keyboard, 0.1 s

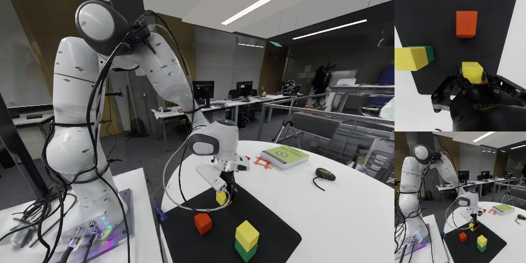R 101 470 402, 1 100 -2, -53 2 85, 50. Camera 540, -1 37 93, 100 3 0

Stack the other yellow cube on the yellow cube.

> d6 r13 s17 x40
